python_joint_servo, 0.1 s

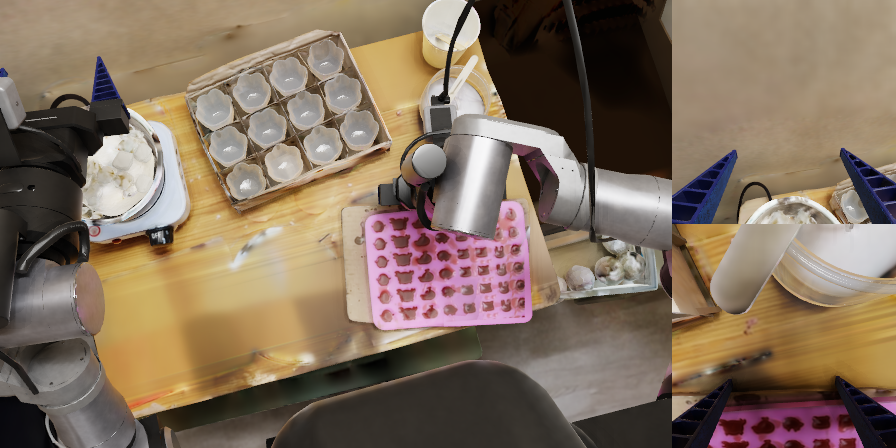R joints -45 -52 50 -114 -49 87 -15, 344 -194 14, 22 -4 -97, -21 -98 -1, 103. L joints -23 11 12 -128 16 70 92, 537 221 273, 95 -14 -29, -14 -99 0, 103. Camera 179 -3 946, 17 -4 -99, -26 -96 0
right.servo_j([-0.778, -0.914, 0.880, -1.991, -0.852, 1.522, -0.259])
right.gripper.move(0.103)
left.servo_j([-0.398, 0.188, 0.202, -2.231, 0.273, 1.214, 1.606])
left.gripper.move(0.103)

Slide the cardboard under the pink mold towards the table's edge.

right.servo_j([-0.761, -0.916, 0.903, -2.038, -0.817, 1.528, -0.234])
